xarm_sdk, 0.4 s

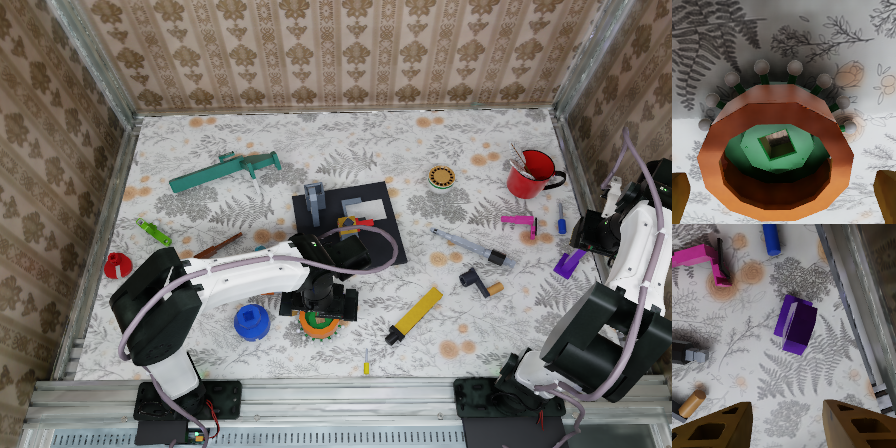R 245 -463 164, 25 -9 -96, -36 -93 -1, 34. L 160 52 57, 2 -1 -100, -9 -100 1, 92. Camera -161 0 965, 50 2 -87, 0 -100 -2
right.set_servo_cartesian([244.6, -463.3, 164.3, -179.7, -15.6, -21.0])
right.set_gripper_position(313)
left.set_servo_cartesian([159.9, 51.6, 56.8, 179.6, -0.9, -5.4])
left.set_gripper_position(845)

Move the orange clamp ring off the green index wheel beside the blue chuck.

right.set_gripper_position(316)
left.set_servo_cartesian([158.5, 53.9, 54.0, 180.0, -0.7, -5.4])
left.set_gripper_position(847)
